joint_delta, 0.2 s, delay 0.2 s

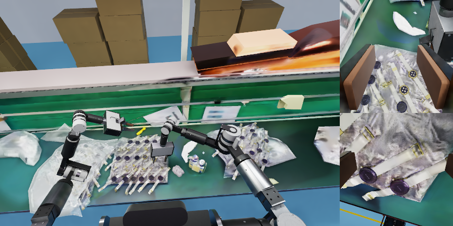R joints -6 103 6 -48 94 86 51, 475 15 100, -14 19 -97, 15 -97 -21, 74. L joints -150 -82 120 -100 -70 93 13, 578 162 352, 16 -76 -63, -98 -20 0, 34. Camera -58 -39 1146, 68 -3 -73, -7 -100 -2

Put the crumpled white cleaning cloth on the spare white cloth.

R543488430449519571287499 L500500500500500500500501
